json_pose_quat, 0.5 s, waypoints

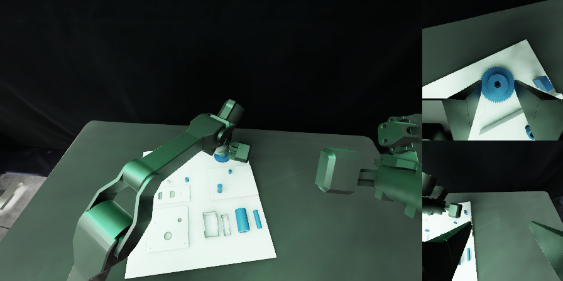R 347 -250 284, 76 1 -65, -1 -100 -2, 86. L 525 -15 45, 45 -11 -89, -24 -97 0, 47. Camera 151 -14 558, 63 6 -78, 9 -100 -1
{"right": {"position": [0.347, -0.250, 0.284], "rotation": [0.006, -0.910, 0.006, -0.415], "gripper": 0.086}, "left": {"position": [0.525, -0.015, 0.045], "rotation": [0.027, 0.965, -0.116, 0.234], "gripper": 0.047}}

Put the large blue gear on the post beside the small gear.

{"left": {"position": [0.526, -0.014, 0.033], "rotation": [0.026, 0.964, -0.112, 0.238], "gripper": 0.020}}
